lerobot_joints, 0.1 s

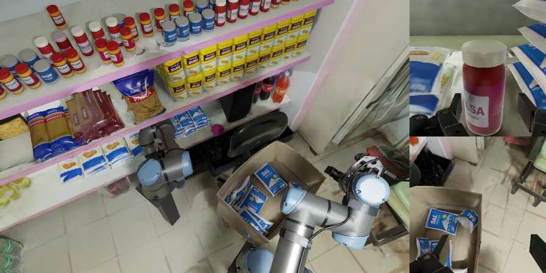R joints -73 -54 -111 -77 82 16, 373 -368 787, 50 0 -87, -2 -100 -2, 88. L joints -31 -207 -104 117 98 -3, 291 592 63, 39 89 -24, 92 -40 0, 65. Camera -184 -175 1634, 40 32 -86, 63 -78 0
{"right_j1.pos": -73.4, "right_j2.pos": -53.7, "right_j3.pos": -110.9, "right_j4.pos": -76.6, "right_j5.pos": 82.3, "right_j6.pos": 15.5, "right_grip.pos": 100, "left_j1.pos": -31.4, "left_j2.pos": -207.3, "left_j3.pos": -103.8, "left_j4.pos": 117.1, "left_j5.pos": 98.1, "left_j6.pos": -3.0, "left_grip.pos": 74}

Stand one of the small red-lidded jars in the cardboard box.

{"right_j1.pos": -73.4, "right_j2.pos": -53.7, "right_j3.pos": -110.9, "right_j4.pos": -76.6, "right_j5.pos": 82.3, "right_j6.pos": 15.5, "right_grip.pos": 100, "left_j1.pos": -41.1, "left_j2.pos": -207.0, "left_j3.pos": -105.3, "left_j4.pos": 118.2, "left_j5.pos": 101.7, "left_j6.pos": -3.9, "left_grip.pos": 74}
